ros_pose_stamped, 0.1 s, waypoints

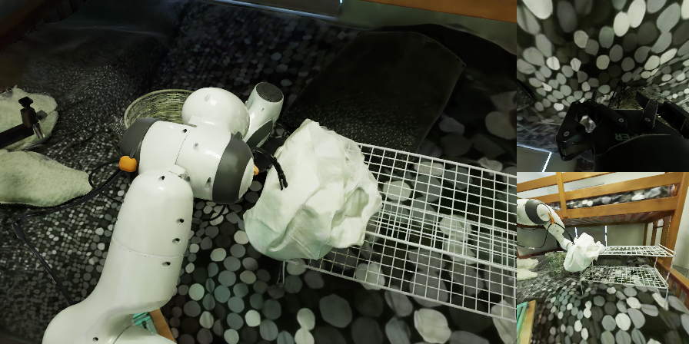R 525 -489 120, 30 9 -95, -24 97 2, 88. Camera -340 -49 1144, 58 -34 -74, -50 -87 0
pose: {position: {x: 0.5251, y: -0.4889, z: 0.1203}, orientation: {x: -0.119, y: 0.980, z: 0.028, w: 0.156}}
gripper: {position: 0.0880}

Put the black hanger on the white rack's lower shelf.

pose: {position: {x: 0.5398, y: -0.4858, z: 0.0603}, orientation: {x: -0.111, y: 0.979, z: 0.020, w: 0.171}}
